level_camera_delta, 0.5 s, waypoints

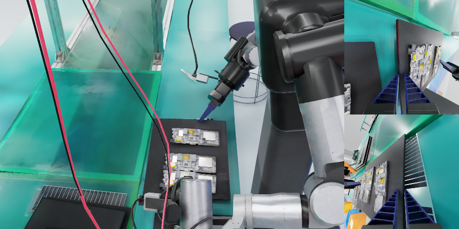R 80 859 1023, -67 54 -50, 2 69 72, 16. L 14 857 690, -13 70 70, 6 -70 72, 15. Camera 891, -1 63 78, 100 2 0

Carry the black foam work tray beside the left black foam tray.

R506508493500500500484 L506508494500500499485
